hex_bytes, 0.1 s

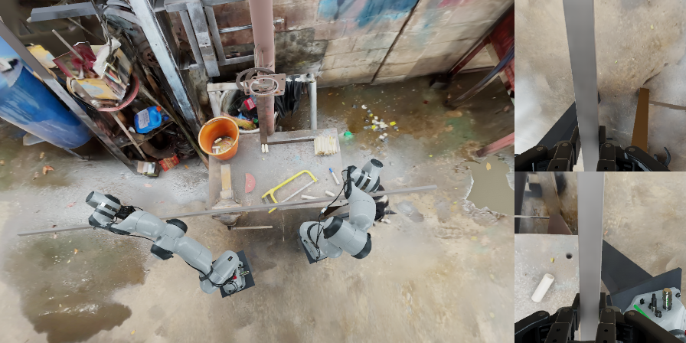R 496 1698 329, -17 93 -33, 14 -31 -94, 22. L -861 1683 188, 34 90 -26, -6 30 95, 23. Camera 1889, -5 96 28, 100 6 0

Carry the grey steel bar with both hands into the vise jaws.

7FE81980B8A88007DCFFF8017F37F778A80082FFEC
